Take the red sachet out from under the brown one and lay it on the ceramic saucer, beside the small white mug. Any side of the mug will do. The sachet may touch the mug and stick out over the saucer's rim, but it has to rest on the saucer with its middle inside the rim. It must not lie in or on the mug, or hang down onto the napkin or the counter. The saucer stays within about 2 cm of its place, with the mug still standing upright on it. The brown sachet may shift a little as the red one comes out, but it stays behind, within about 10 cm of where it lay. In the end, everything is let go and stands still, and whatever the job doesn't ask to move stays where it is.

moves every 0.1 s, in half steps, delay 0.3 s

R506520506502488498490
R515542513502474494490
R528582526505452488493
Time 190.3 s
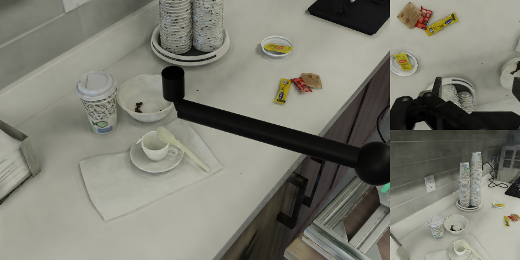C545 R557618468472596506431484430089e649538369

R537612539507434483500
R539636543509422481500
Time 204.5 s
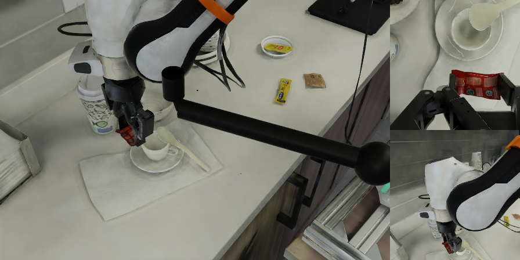C545 R468664407501600500566499425057e569537400

R504496500
R504528500
R504556502
R504562502
R496576502
R490576503
R488574503502500506490
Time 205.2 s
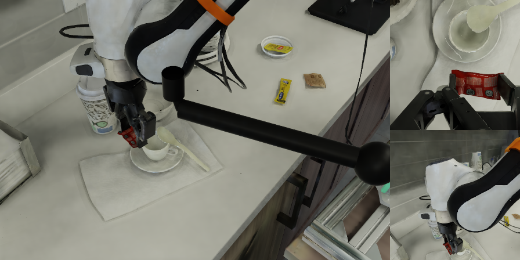C545 R469665407502600499566498425057e569537400

R488566505502500506490
R488552505500500506490
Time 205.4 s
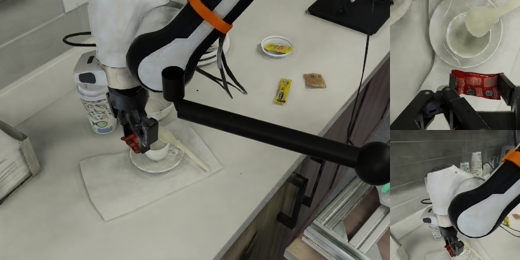C545 R470670407503600499566497425057e567538400

R492542507500502506490
R493536509500502506490
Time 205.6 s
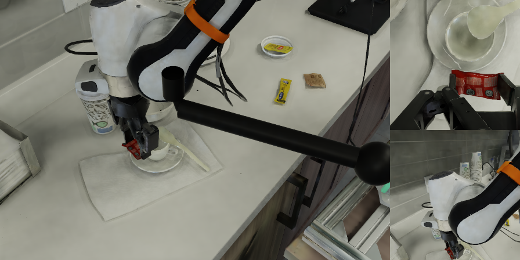C545 R470675407503600499566497425057e564540400

R495532508502500506490
R497532508502500506490
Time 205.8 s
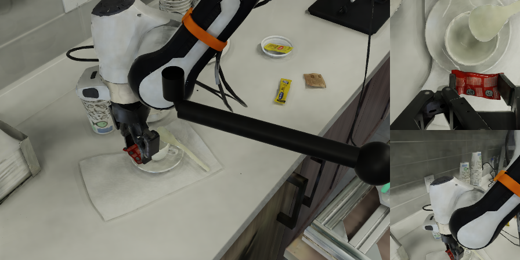C545 R470678407503600499566497425057e563541400

R497532508502500506490
R499534510502500506490
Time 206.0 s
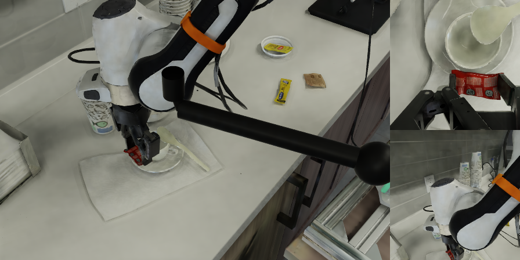C545 R470680408503600499566497425057e562542400

R497530510501500508490
R495526508501500508490
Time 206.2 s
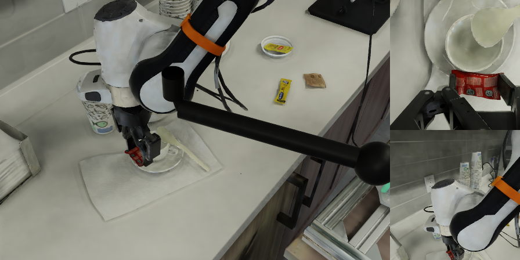C545 R471681408503600499566497425057e561542400

R494520504500500506490
R492516503
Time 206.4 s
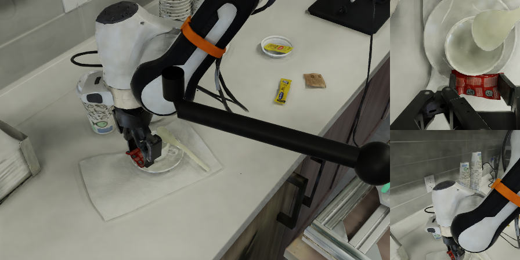C545 R471682408503600499566497425057e561543400

R492514503502500506490
R492514503502500506490
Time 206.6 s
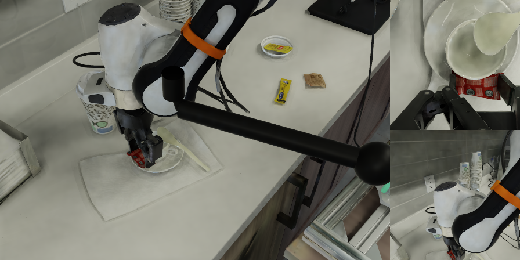C545 R471683409503600499566497425057e560543400

R494514502
R496510502
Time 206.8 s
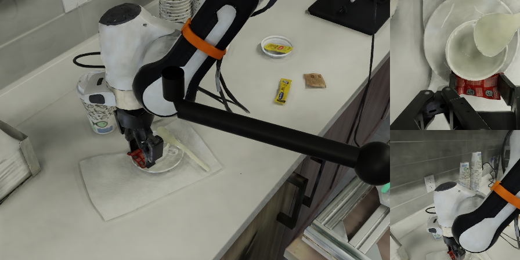C545 R471683409503600499566497425057e560543400

R498506500
hold
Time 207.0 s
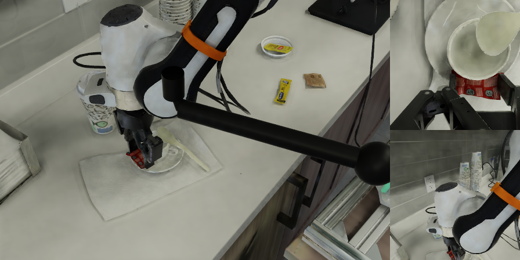C545 R471684409501600499566499425057e560543400

hold
hold
